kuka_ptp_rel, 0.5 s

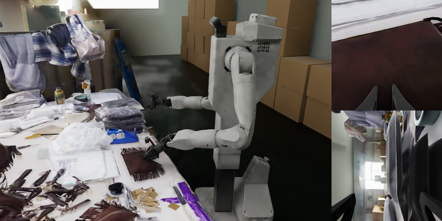R joints 1 -11 -29 77 -96 -25 11, 605 -560 152, 99 -11 2, 2 0 -100, 79. L joints 3 39 -39 -95 53 14 -33, 564 223 38, 81 -1 -58, -1 -100 0, 18. Torso joints -209. Base. Camera 442 1836 940, -1 -94 -34, -100 1 0

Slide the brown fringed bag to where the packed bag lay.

R: GRIP(80.2)
L: PTP_REL {A1 -5.05, A2 2.32, A3 0.80, A4 -4.23, A5 -0.51, A6 -2.08, A7 -1.30}
L: GRIP(20.0)
